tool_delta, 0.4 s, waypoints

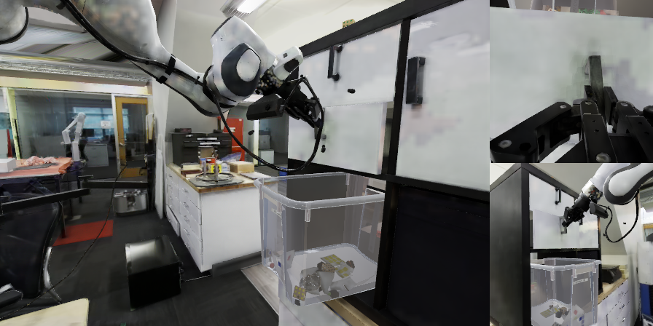R 197 -13 665, 73 57 37, -47 2 88, 15. Camera 504, 0 15 99, 100 -1 0

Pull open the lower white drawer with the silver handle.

R553499428499500502485
